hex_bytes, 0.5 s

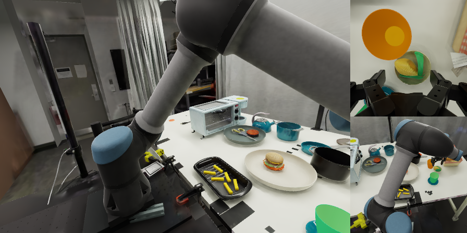R 483 387 242, -1 100 0, 50 0 -87, 75. Camera 478, -4 30 95, 99 14 0

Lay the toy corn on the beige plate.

804804951800800800242
